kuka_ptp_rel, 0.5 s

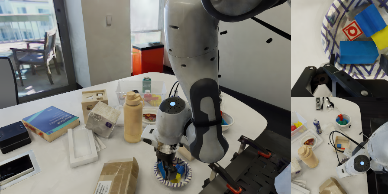R joints 47 47 -24 -145 -24 195 -17, 383 127 42, 15 -14 -98, -93 33 -19, 76. Camera 44 529 639, 66 -59 -47, -65 -76 2

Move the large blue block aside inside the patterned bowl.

PTP_REL {A1 0.00, A2 0.05, A3 0.01, A4 0.00, A5 -0.01, A6 0.05, A7 -0.01}
GRIP(31.2)
